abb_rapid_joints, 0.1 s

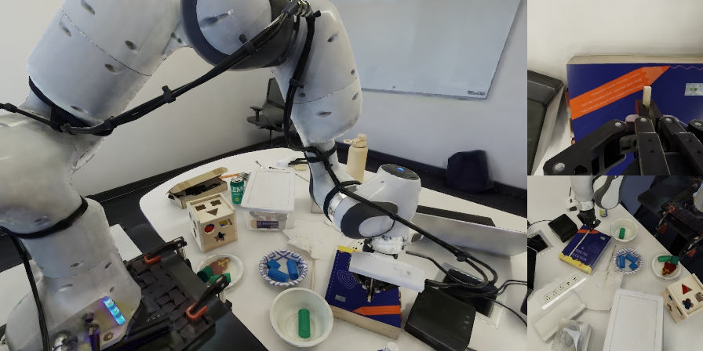R joints -39 47 4 -111 -7 158 -51, 491 -333 89, 0 0 -100, -35 94 1, 6. Camera -11 -472 650, 63 64 -44, 71 -71 -2
MoveAbsJ [-39.3,46.7,4.2,-111.2,-7.2,158.1,-51.2], vmax, fine, tool0;
g_MoveTo 5.5;

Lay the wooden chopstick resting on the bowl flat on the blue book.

MoveAbsJ [-39.1,48.6,3.9,-110.5,-7.4,159.4,-51.0], vmax, fine, tool0;
g_MoveTo 0.2;
